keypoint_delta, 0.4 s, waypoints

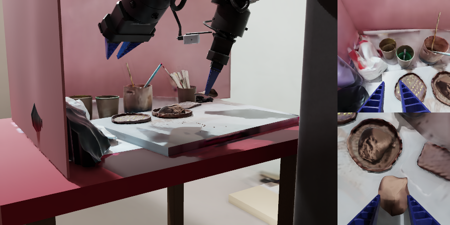R 102 136 1049, -37 93 4, 9 -1 100, 42. L -126 33 901, -48 58 66, 81 0 59, 26. Camera 215, 0 18 98, 100 0 0

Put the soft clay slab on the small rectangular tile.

R456501565490500560541500527 L500500500504500502496500497
